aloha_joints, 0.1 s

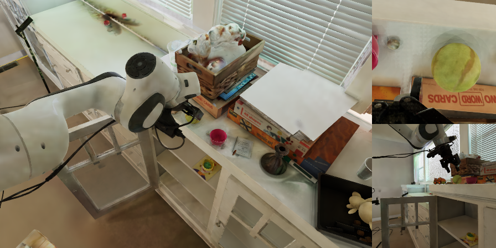R joints -2 0 -5 -113 0 145 -1, 681 -82 471, 52 -5 -86, 10 99 1, 79. Camera 204 -373 1081, 54 34 -77, 53 -85 0
[-0.039, 0.008, -0.079, -1.972, 0.008, 2.525, -0.019, 0.91]

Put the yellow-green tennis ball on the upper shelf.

[-0.036, 0.110, -0.082, -1.955, 0.022, 2.625, -0.028, 0.91]
